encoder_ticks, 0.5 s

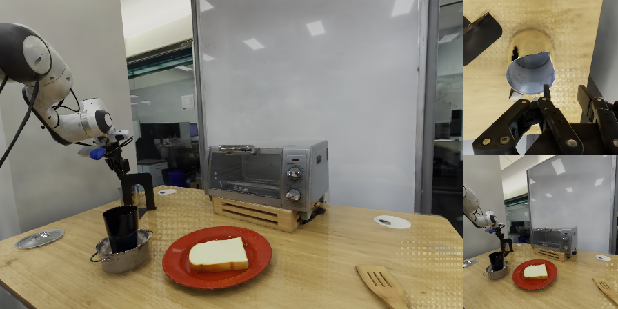R joints 28 62 5 -59 -19 137 49, 739 411 116, 31 2 -95, 12 99 6, 40. Camera 80 -468 326, 88 45 -14, 45 -89 -6
2362,2758,2108,1381,1836,3604,2601,40

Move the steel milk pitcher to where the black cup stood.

2363,2774,2097,1351,1830,3653,2614,40
